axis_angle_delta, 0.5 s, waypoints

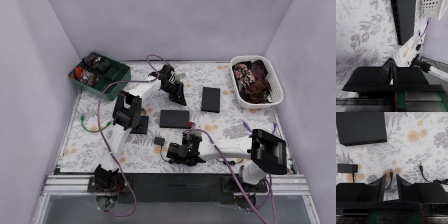R 162 -69 50, 71 -11 -70, -15 -99 0, 30. L 417 -52 49, -3 -75 -66, -33 -61 72, 0. Camera -188 19 950, 52 2 -85, 0 -100 -2

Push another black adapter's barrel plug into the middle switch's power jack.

right position: -0.3 0.0 -2.3; rotation: 0.39 0.91 -0.11 0.5; gripper: 3.0
left position: -0.6 0.0 -2.3; rotation: 0.65 0.24 0.72 0.2
